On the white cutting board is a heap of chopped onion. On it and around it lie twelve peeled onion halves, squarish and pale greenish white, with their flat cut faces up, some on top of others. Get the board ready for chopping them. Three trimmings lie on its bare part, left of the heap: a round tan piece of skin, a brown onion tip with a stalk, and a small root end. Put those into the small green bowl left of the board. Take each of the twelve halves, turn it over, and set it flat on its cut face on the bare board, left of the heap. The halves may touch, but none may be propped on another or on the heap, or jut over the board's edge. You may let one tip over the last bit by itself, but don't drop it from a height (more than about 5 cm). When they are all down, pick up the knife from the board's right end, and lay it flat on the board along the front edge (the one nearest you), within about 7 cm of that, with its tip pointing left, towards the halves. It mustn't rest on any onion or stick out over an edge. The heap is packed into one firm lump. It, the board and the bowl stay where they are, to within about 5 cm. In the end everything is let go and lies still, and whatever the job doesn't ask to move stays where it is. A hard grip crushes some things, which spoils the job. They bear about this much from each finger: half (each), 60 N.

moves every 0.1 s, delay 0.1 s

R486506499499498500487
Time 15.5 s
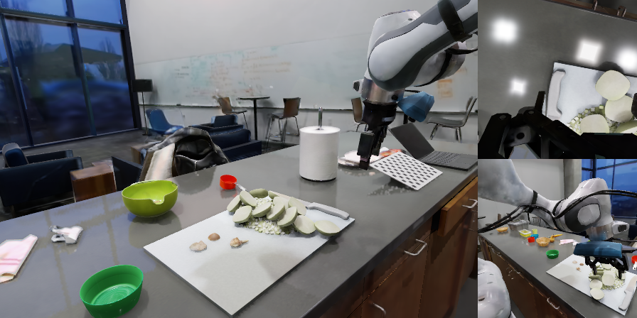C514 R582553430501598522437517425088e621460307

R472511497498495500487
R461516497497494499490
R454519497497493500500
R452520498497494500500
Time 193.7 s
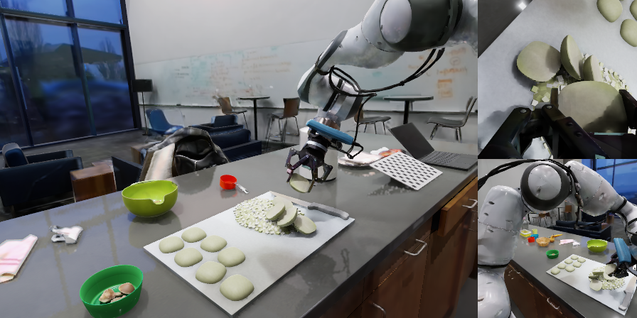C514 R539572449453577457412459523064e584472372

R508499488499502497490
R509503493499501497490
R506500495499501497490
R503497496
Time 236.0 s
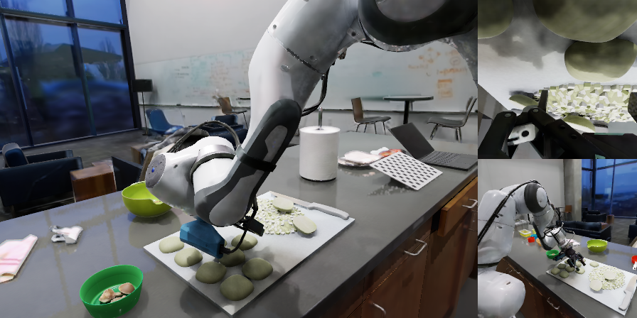C514 R505592427551569551425507565089e557474350

R521490506478483502500
R521495504478482502500
R520497503478482502500
R518497502478481502500
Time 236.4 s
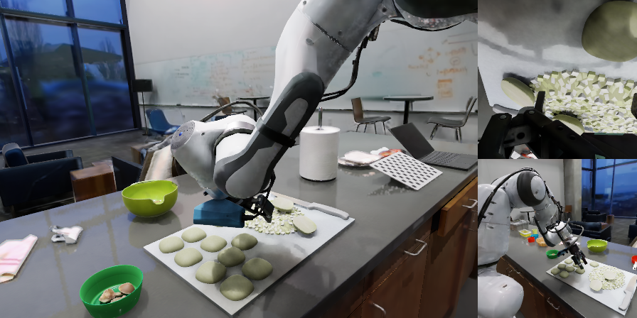C514 R510590431541581542414519548088e566468351

R517497502478481502500
R517497503479481502500
R517498504479481502500
R517498504479482501500
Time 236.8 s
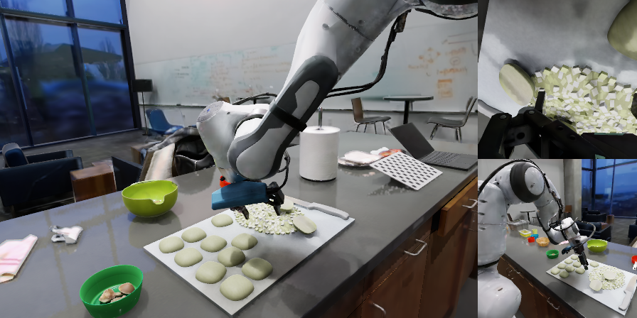C514 R515589433533590529407526526088e573465351

R516499504479482501500
R515499505478481501500
R514499506478481502500
R514499507478481501500
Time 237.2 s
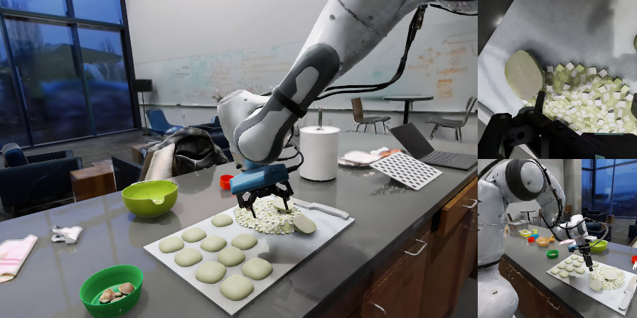C514 R520588434526595514404526502088e577464353

R515498507478482500500
R514498507478482499500
R512500508477482499500
R511502510477482499500
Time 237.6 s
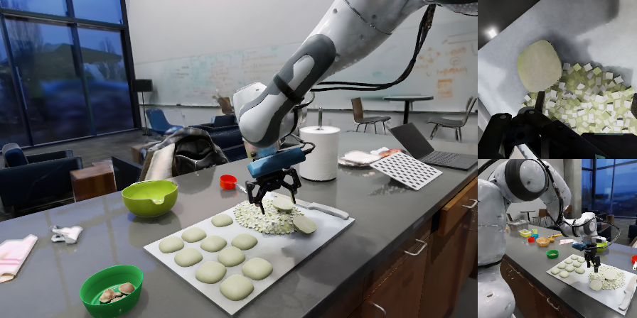C514 R526586436524597499405523478088e579465356

R511504511476482500500
R511505512476483500500
R510505512476483500500
R505506510483488499500
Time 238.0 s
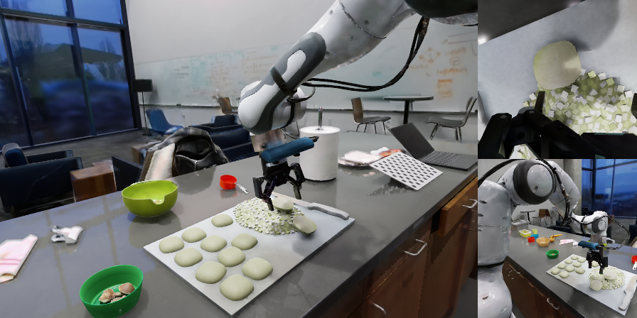C514 R531585438525595482412515456088e578467362

R504505510484489499500
R503505508484489499500
R504503507484490499500
R502504508488494499500
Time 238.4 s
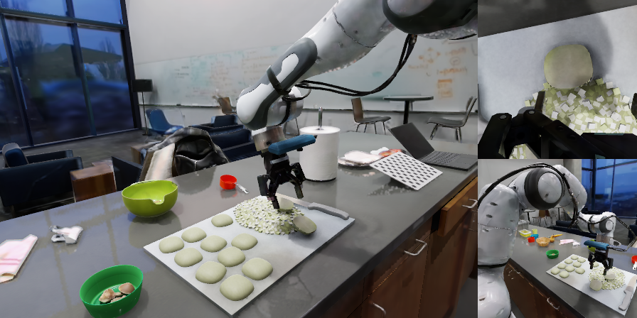C514 R534585439527592472418507443088e577471368

R503504508489494498500
R504504507488494498500
R505503507487493498500
R506503508487493499500
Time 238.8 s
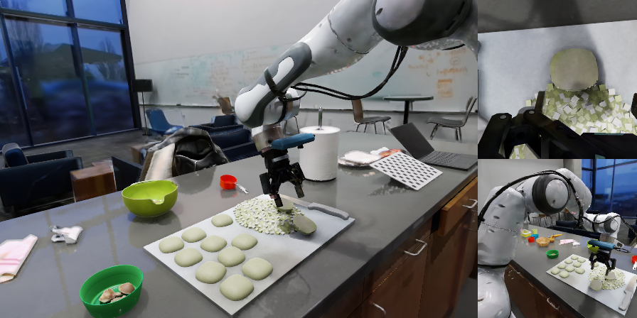C514 R535584440530589466423501436088e575475372

R504504508491495499500
R502505507494498498500
R500504505496500498500
R499503503497501497500
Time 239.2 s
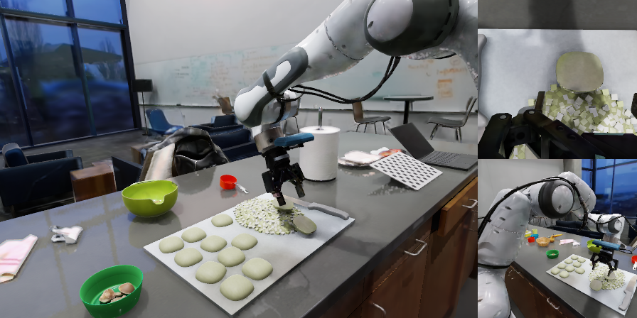C514 R536585442531587462426496433088e575477375

R499503502497501497500
R500503502498501497500
R501504503499501498500
R502504504
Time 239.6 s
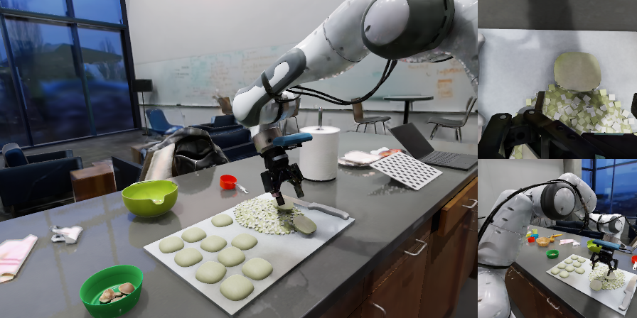C514 R536585442531586460426495432088e574479376

R503502503
R502500502
hold
hold
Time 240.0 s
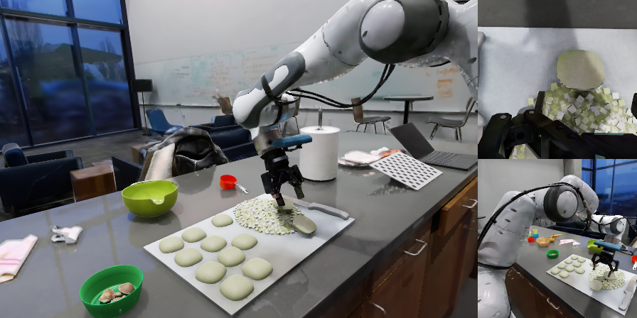C514 R536586443531586460426496433088e574480378

hold
hold
hold
hold
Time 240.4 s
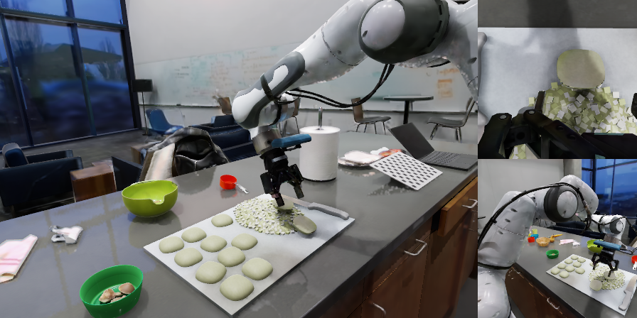C514 R536585443532586460426497433088e574480378

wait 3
R510499488494500495500
R519499478488500490500
R523504474484499487500
R522511476483499487500
R514523484487499490500
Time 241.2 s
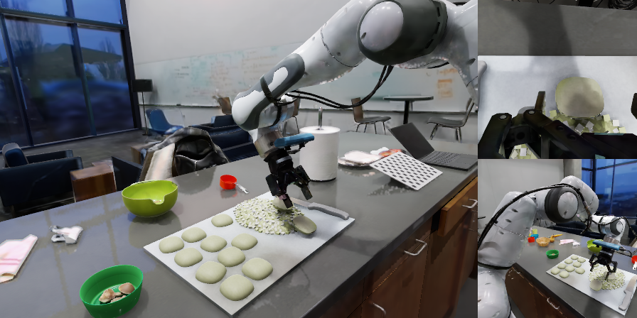C514 R543584434541576449426496433088e573482379

R507531491491499493500
R502534497495499496500
R500533499497500498500
R498528502
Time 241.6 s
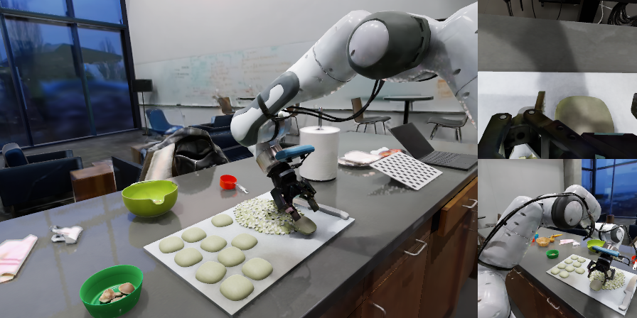C514 R546592431546568444426495433088e571487383

R497524504
R496519506
R496515506
R497511506
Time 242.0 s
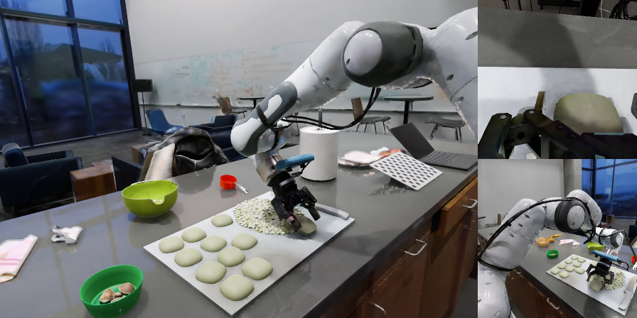C514 R546597430547568443426495433088e570489384

R497509506
R497508506
R497508506
R497508506
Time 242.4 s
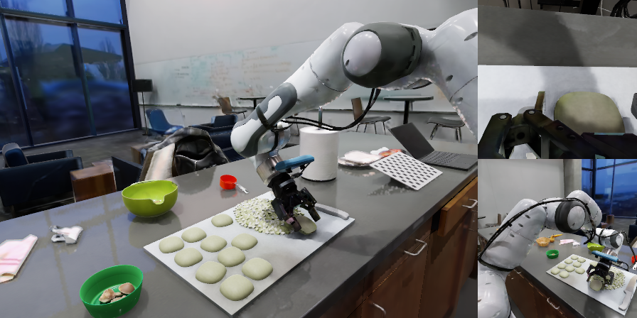C514 R546598430546568443426495433088e570490385

R497507505
R498505504501500500460
R499503502500500500460
R499501501500500500462
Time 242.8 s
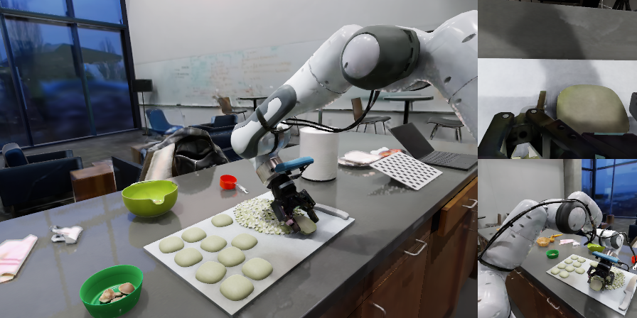C514 R546600431546569444426495433075e570490385

R499500500500500500472
R499499499500500500482
R500499499500500500483
R500499499500500500483
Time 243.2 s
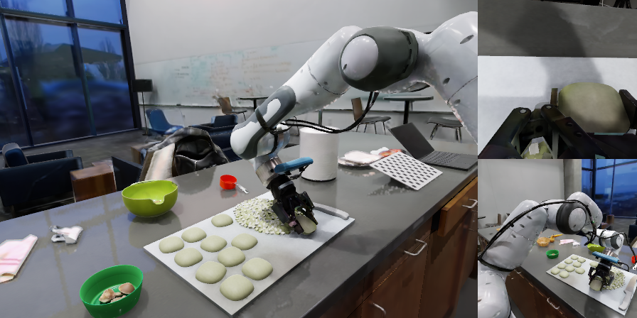C514 R545600432546569444426496433065e570490384

R500499499500500500483
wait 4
R499484500502501500490
R498469502503502500490
R495455500510505499490
R493444496516509499490
R492440489520511499490
R491441482523513499490
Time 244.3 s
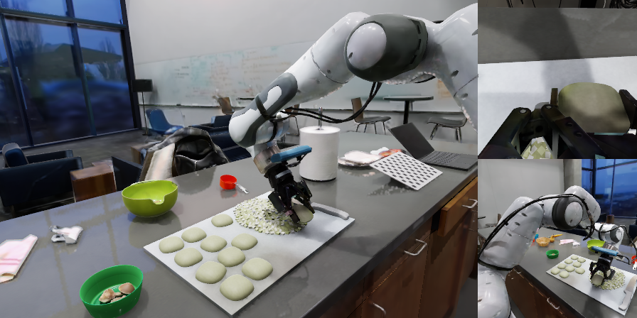C514 R542588434544575451421505438065e571484379

R496459481517509500490
R501476481510506501490
R505493485504503501490
R506503489
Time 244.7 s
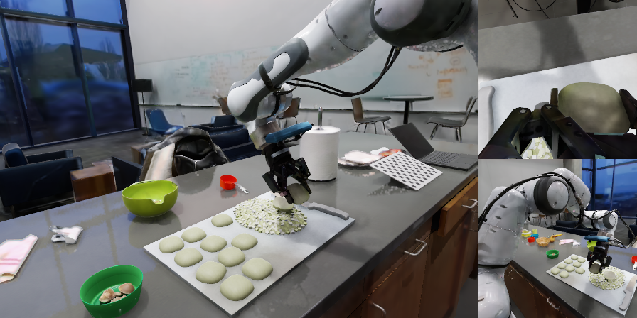C514 R540576432541582460418515445065e575474371

R505506492
R504504493
R502500495
R501497496
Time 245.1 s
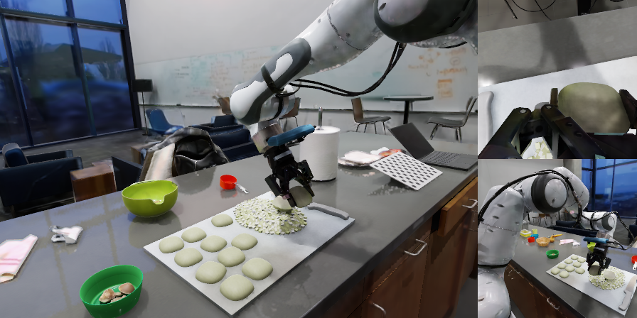C514 R541579430542581459418515445065e576473369

R500495497
R500496499
R499498499
hold
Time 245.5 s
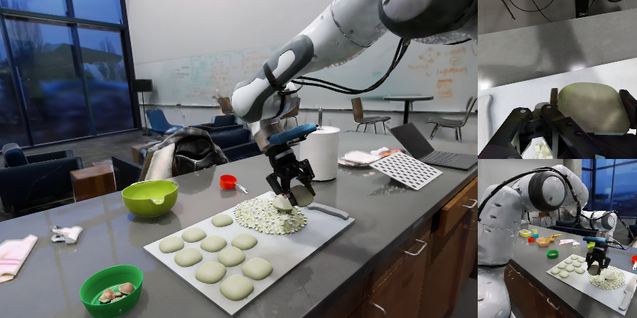C514 R541577430540582459417514446065e576472368

R499502500
R499502501
R499502501
R499501501
R499501501
R499501501
R499501502
R500501502
R497503501506505499490
R493506501513509499490
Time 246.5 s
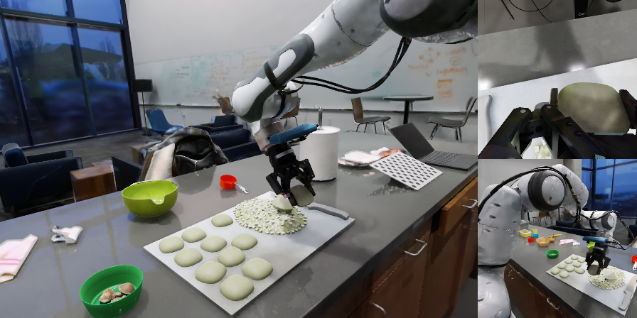C514 R541577430540583460416514447065e577471368

R491507498519512499490
R492504494522513498490
R494500491523514497490
R496498490524513497490
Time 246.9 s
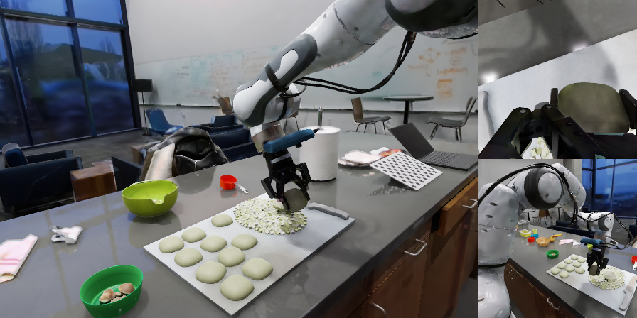C514 R536582431534589470410522463065e578469364

R498498491525513496490
R499499492525513496490
R500500492525513496490
R499500493525513496490
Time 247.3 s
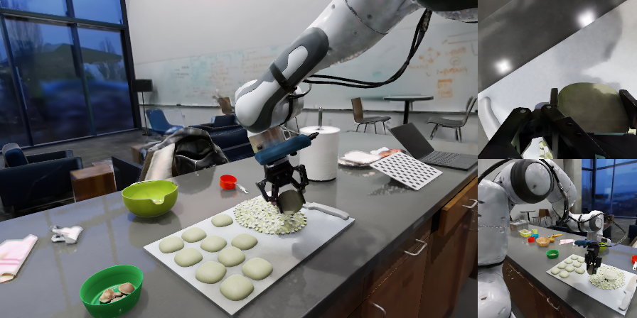C514 R533583430533594487406530483065e580465357

R499500494525513496490
R498499494525513497490
R497499494525513497490
R497499495525513497490
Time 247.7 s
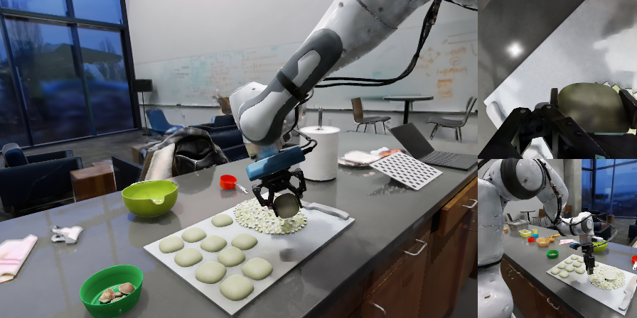C514 R530585429534594504406534505065e580462352

R497499495525513497490
R496500496525513498490
R496500496525513498490
R495500497525513498490
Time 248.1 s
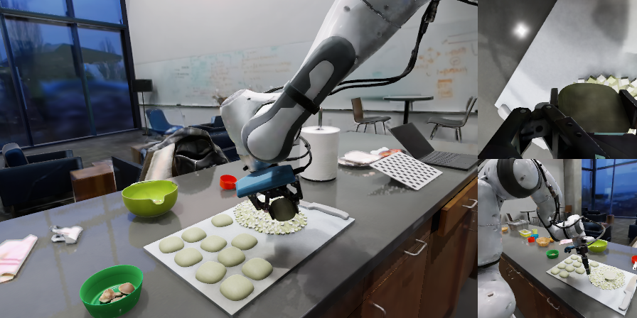C514 R528586428538590521409532527065e580462349

R495500498525513498490
R494500499524513498490
R493502500524513498490
R494504500524513497490
